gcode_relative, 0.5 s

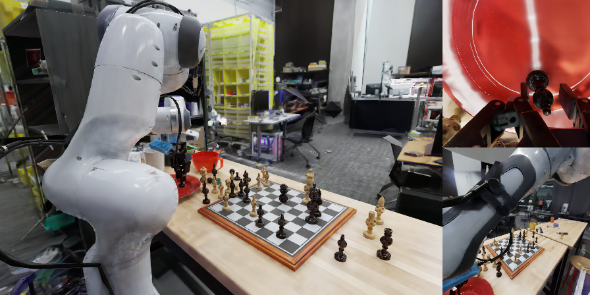R 404 441 43, 1 1 -100, 0 100 1, 35. Camera -100 -405 431, 64 73 -26, 75 -66 -3

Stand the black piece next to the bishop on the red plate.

G91 G1 X0.8 Y-24.6 Z74.5 A-1.3 B1.1 C-0.7 S41.3
